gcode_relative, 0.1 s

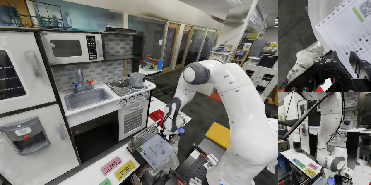R 408 -132 92, -11 -5 -99, 58 80 -10, 27. Camera 79 524 907, 66 -58 -48, -63 -77 6

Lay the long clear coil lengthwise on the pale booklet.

G91 G1 X2.2 Y-14.6 Z0.0 A0.3 B-0.1 C1.5 S27.7
